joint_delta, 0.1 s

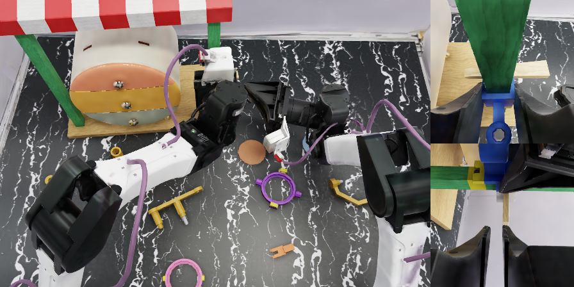R joints 12 130 66 64 -67 -89, 487 -56 133, 18 98 0, -1 0 100, 16. L joints -41 118 82 14 -44 -16, 487 25 152, 96 10 -25, 10 -99 2, 32. Camera -7 10 853, 44 1 -90, 3 -100 0

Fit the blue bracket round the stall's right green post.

R478470468507479504499 L495499499507529493468
